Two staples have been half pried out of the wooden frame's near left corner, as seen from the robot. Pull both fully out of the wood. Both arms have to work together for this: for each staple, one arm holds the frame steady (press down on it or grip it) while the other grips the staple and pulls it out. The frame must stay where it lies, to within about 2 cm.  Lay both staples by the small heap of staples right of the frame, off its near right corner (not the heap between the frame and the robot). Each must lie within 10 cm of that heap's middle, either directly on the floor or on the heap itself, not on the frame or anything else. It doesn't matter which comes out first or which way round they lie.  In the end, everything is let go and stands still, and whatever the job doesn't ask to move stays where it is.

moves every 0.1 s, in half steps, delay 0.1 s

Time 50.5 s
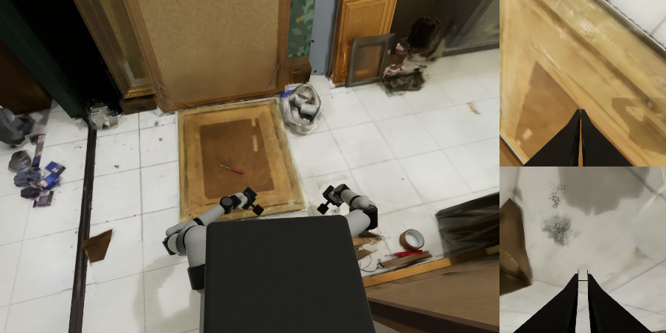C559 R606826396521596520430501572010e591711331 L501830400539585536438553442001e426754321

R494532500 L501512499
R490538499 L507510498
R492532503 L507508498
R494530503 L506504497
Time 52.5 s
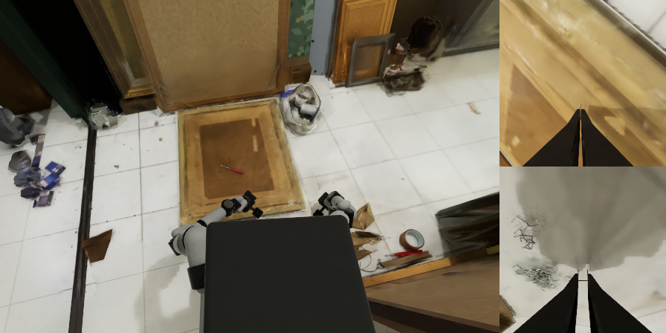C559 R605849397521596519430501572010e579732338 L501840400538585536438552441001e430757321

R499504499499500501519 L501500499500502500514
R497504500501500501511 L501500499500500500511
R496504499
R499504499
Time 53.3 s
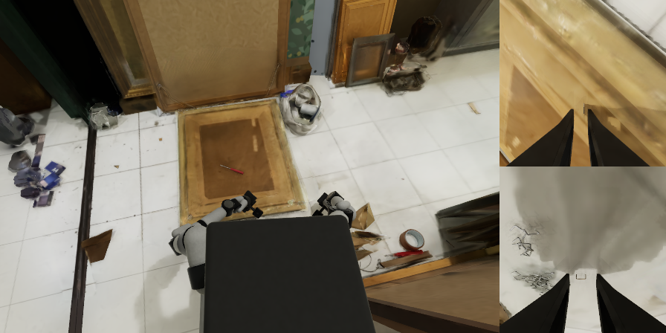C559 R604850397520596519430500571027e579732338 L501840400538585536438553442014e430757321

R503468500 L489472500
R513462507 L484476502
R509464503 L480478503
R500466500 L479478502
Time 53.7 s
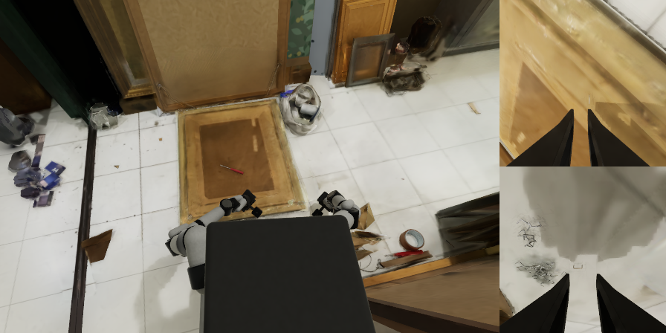C559 R603845397519596520430499571027e583727336 L500835400539584536438554442014e427756320

R499466501 L475478501
R502464504 L475478501
R503464503 L476478502
R503470500 L479480502
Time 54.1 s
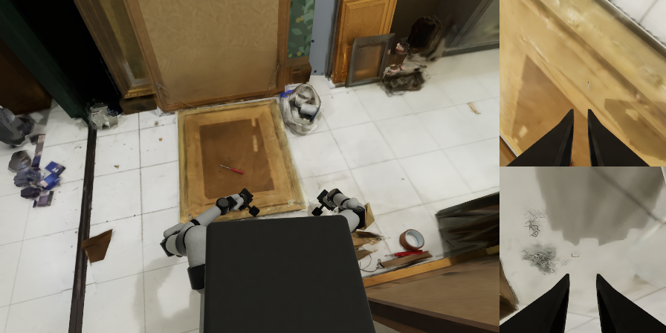C559 R601839397519596520430499571027e586722335 L496831399539584536438554442014e424753319

R499472501 L477482503
R497474500 L477484503
R493474502 L476486502
R496476502 L477486503
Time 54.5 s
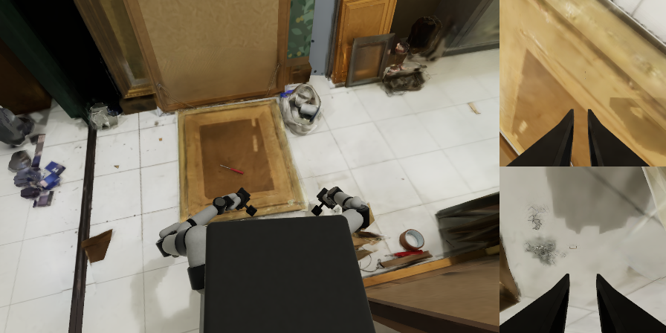C559 R600834397519596520430499571027e588717334 L493829399539585536438553442014e421751319

R499478499 L480484503
R499480499 L483484503
R499482499 L487486502
R499484499 L487488502
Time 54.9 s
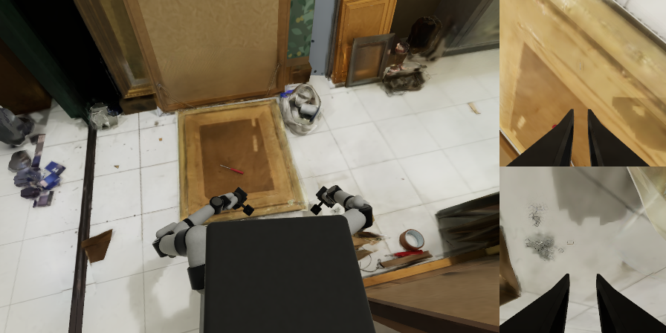C559 R598831397519596520430499571027e589714333 L489828399538585536438553441014e418749318

R500486497 L490488502
R500488497 L492488503
R499488499 L492488503
R496490499 L492488503
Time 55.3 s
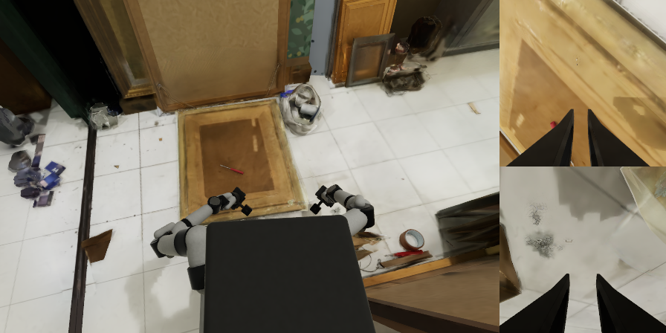C559 R597829397519596520430499571027e589712332 L487827398538585536438552441014e417748317

R499490499 L490490502
R497490497 L492488503
R498490496 L492488503
R497490497 L493488504
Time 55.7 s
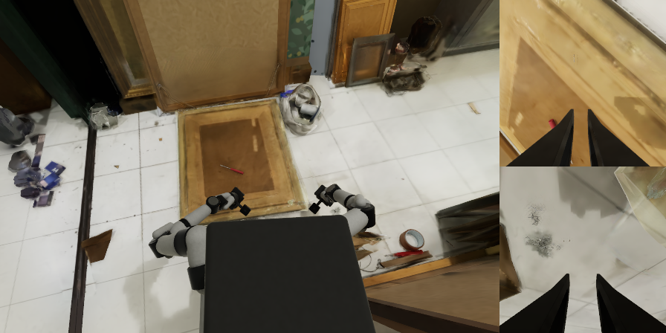C559 R595827397519596520430499571027e590711332 L485826398538585536438552441014e416747317

R499490499 L493488504
R499490499 L494488503
R497490497 L493488504
R498490496 L492488503
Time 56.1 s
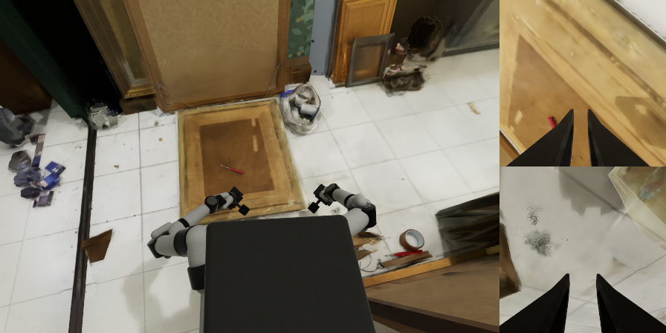C559 R594826398519596520430499571027e590710332 L483826398538586536438552441014e415746317

R500492497 L493488504
R503494497 L496488504
R503496497 L502490504
R504498496 L503490503
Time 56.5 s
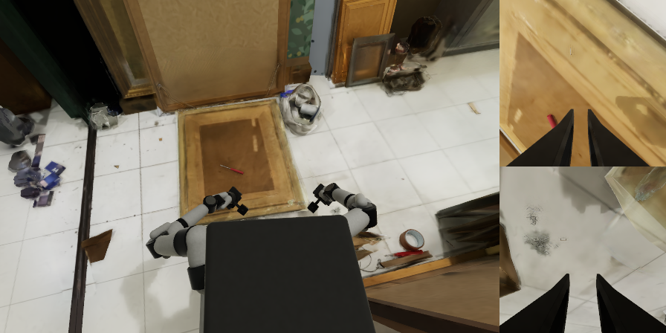C559 R593825398519596520430499571027e590709331 L482825398537586536438552441014e414745316

R504498496 L503492503
R504498496 L502492504
R504498496 L500494503
R504498498 L499496501
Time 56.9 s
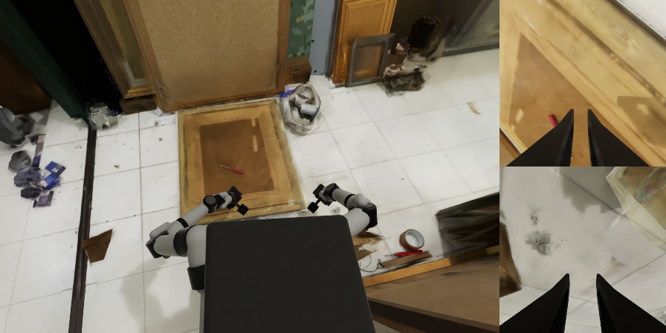C559 R594825397519596520430500571027e590709331 L482824398538585536438552441014e414745317

hold
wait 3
L482500502496502504500e497492503
L429500502485502516500e487470507
L364494506474500530500e475446512
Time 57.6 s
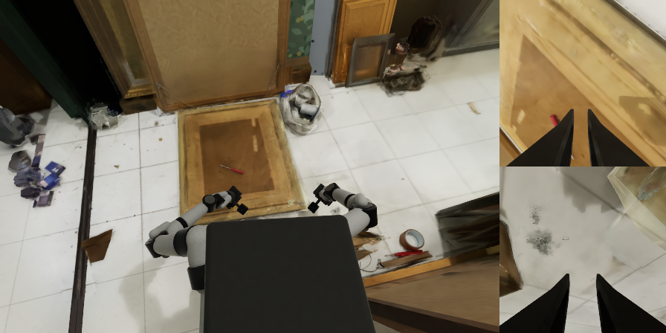C559 R594825397520596520430500571027e590709331 L481823398538586533437551441014e413743317

L322482509470496537500e471432511
L336466506472496535500e475436506
L391468501484498523500e483456503
L453488497493500510500e493480502
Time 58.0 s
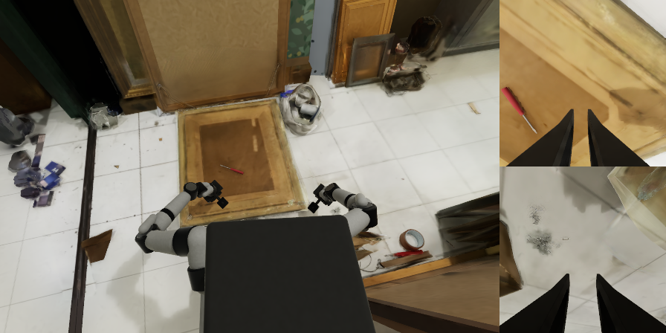C559 R594825397520596520430500571027e590709331 L451818400518597517429525434014e408732319

L490504493
L498512490
L497512492
L497510492
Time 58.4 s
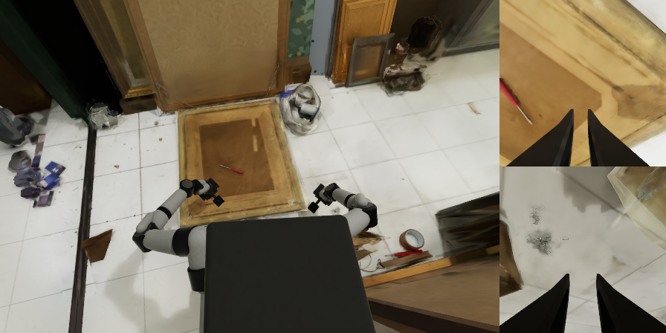C559 R594825397520596520430500571027e590709331 L448816400516597516429523434014e407729319

L497510492
L500508494
L500504497
hold
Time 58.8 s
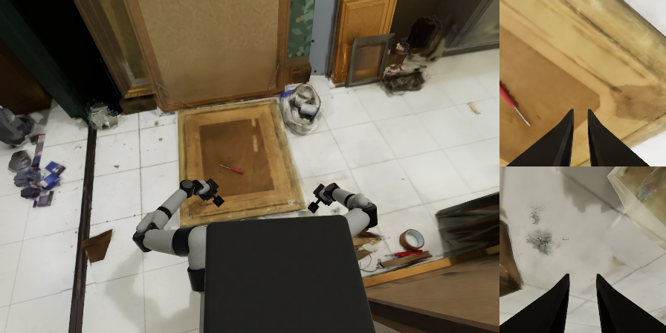C559 R594825397520596520430500571027e590709331 L448817400516598515429522433014e408730319

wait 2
R484506502e496506504
R444522510496496502500e489522514
R384540517492490503500e476548525
R311554524490486507500e464572535
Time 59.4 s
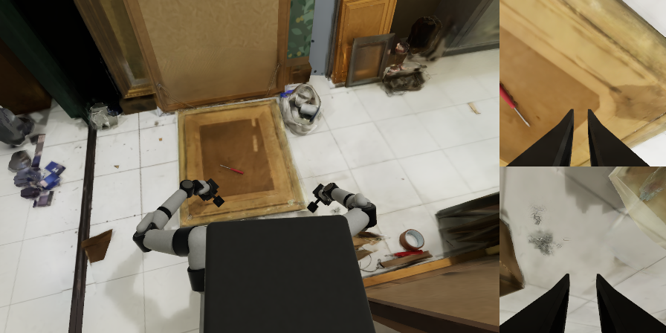C559 R591826398522596518430503571027e589712333 L448817399515598515428521433014e408730319

R266558516489486512500e451590536
R253548507489488514500e443600531
R254530500489494514500e435604521
R265508494489502517500e431604511
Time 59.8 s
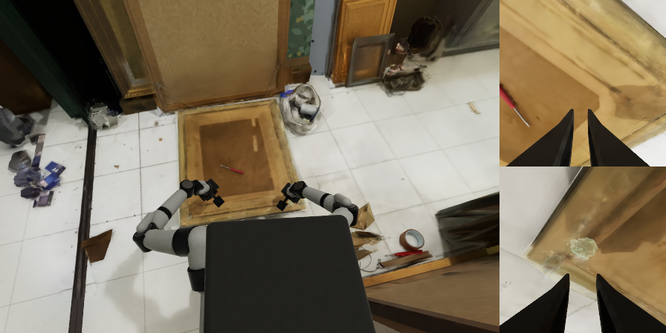C559 R549834403516598512425504566027e580728339 L448817399515598515428521433014e408730319

R286490489489506520500e431598503
R324478487489510517500e436584494
R365472487489514514500e443570490
R404474491490514513500e455552490
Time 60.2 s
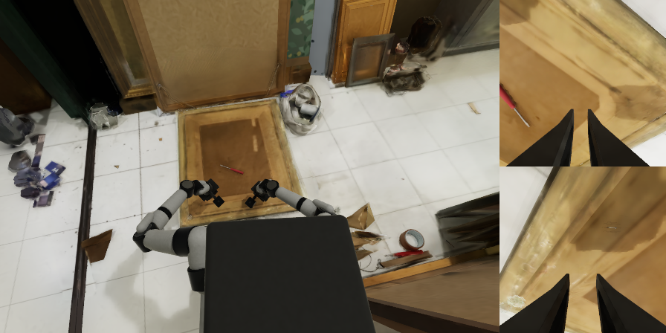C559 R510831402506600504428502569027e567745340 L448817399515598515428521433014e408730319

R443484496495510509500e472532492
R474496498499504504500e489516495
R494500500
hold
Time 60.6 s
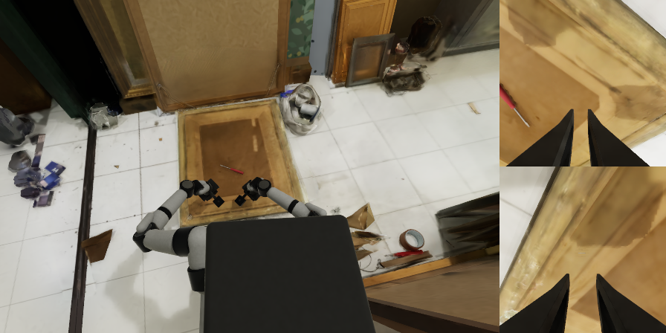C559 R500829401501600500431501572027e562751339 L448817399515598515428521433014e408730319

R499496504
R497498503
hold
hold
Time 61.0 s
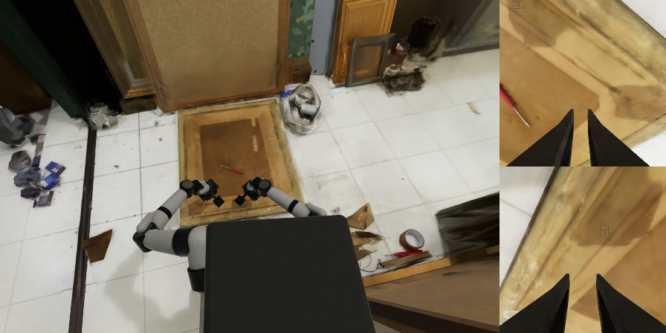C559 R500829401501600500431501572027e562751339 L448817399515598515428521433014e408730319

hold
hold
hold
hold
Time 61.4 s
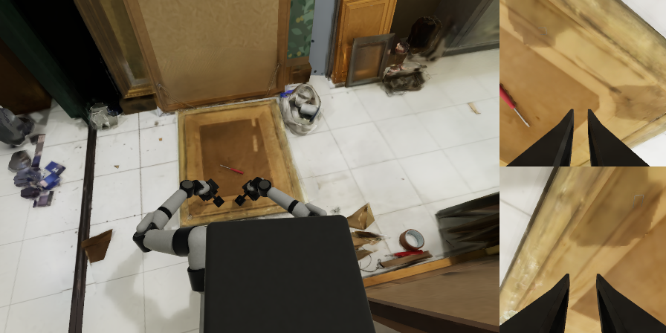C559 R500829401501600500431500573027e562751339 L448817399515598515428521433014e408730319

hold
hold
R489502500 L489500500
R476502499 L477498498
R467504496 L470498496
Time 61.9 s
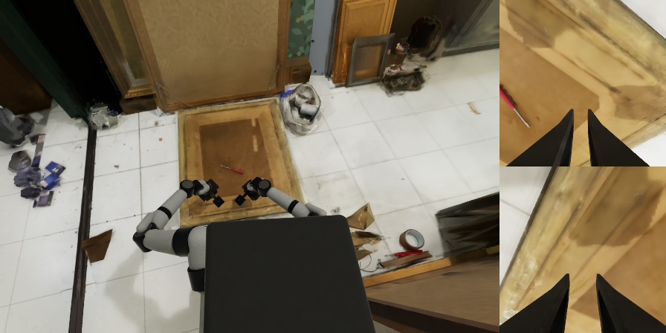C559 R499829401501600501432500573027e561751339 L448818399515598514428521434014e407729319

R469506495 L467496496
R473510494497496500500 L470496499
R472514492 L473496499
R469512492 L469494501
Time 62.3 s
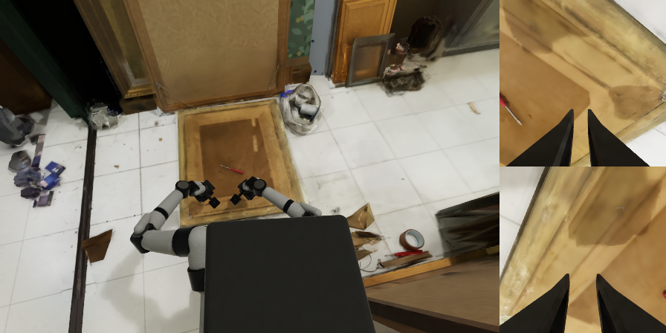C559 R494829402500600501432500573027e556752340 L442818398515598513428520434014e406728317

R466510492e473490513 L470494499
R466510492500494500500e473488513 L469494501
R473506499 L475496501
R472500506 L475496501
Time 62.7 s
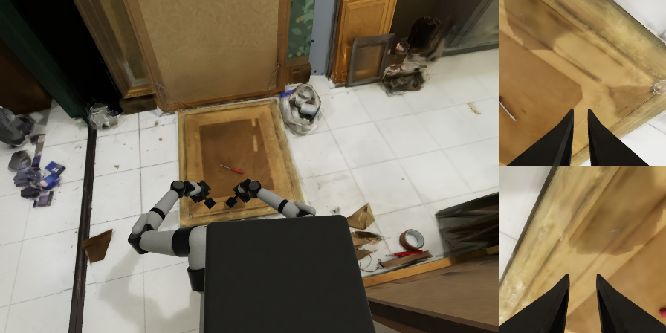C559 R488832399501600499430502572027e552752341 L437817397515598513428520433014e405727316

R472506503503496500500 L473494499
R476508502 L473494499
R479510499 L475496501
R479508499 L480496500
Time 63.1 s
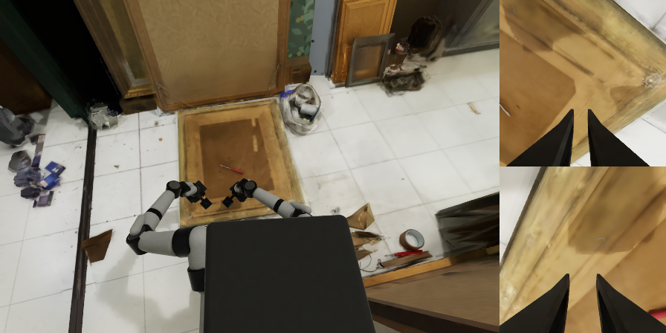C559 R483832401501600500430501571027e547752342 L433817396515598513428520433014e404725316

R479508499 L480496500
R480508498500496500500 L482496499
R484508496 L483496500
R486508497 L484496502
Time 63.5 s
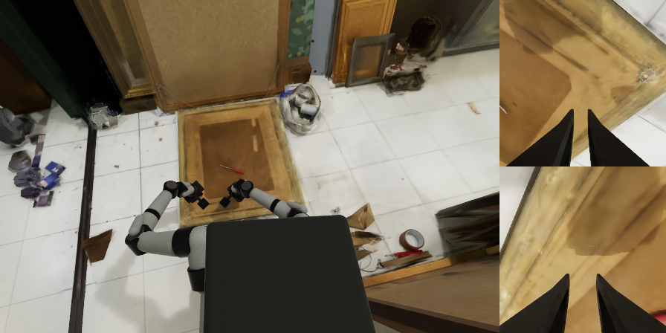C559 R480833401502600501430501571027e543751342 L430816396515598513428520433014e404725315

R489510497 L487496502
R491512497 L487498502
R491512497 L487498502
R491510497499496501500 L486498500
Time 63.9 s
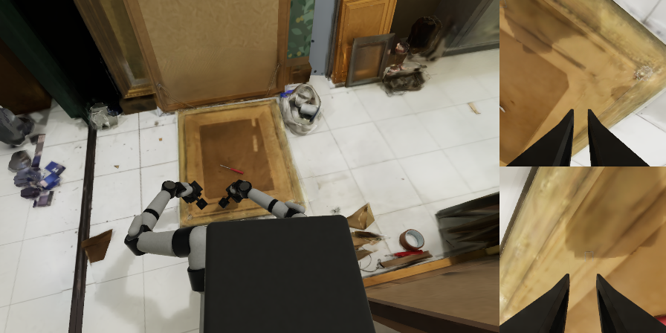C559 R479835401502600501429501571027e541751343 L428816396515598513428520433014e403724315

R491510497 L486496500
R493510499 L486498500
R491512497 L484498502
R491512497 L486498500
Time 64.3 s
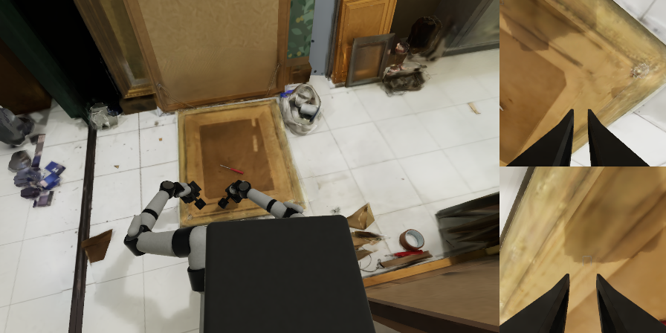C559 R478836401501600500429501570027e539751343 L426816395515598513428520433014e403724315

R491510497 L486498500
R491510497 L486496500
R491510497 L486498500
R493508496 L487498502
